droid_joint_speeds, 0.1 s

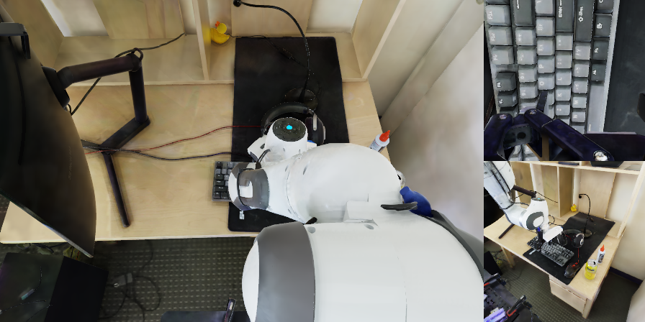R joints -11 21 9 -135 -7 155 -84, 506 -4 56, -1 0 -100, -100 4 1, 89. Camera 167 87 936, 45 0 -89, 0 -100 0

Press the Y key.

[0.10, 0.02, 0.03, 0.03, -0.03, -0.01, 0.15, 0.00]
